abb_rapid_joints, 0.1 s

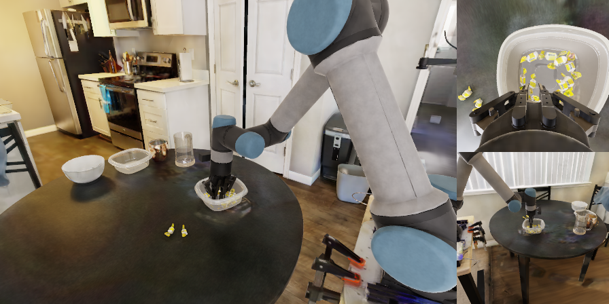R joints -197 -57 110 -144 -84 3, 590 -15 29, 4 10 -99, -35 -93 -11, 21. Camera 129 582 551, 52 -75 -41, -82 -57 -1
MoveAbsJ [-197.3,-56.7,110.3,-143.9,-83.8,3.4], vmax, fine, tool0;
g_MoveTo 20.8;

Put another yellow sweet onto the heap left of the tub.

MoveAbsJ [-194.9,-56.1,109.1,-143.1,-89.7,5.5], vmax, fine, tool0;
g_MoveTo 20.7;
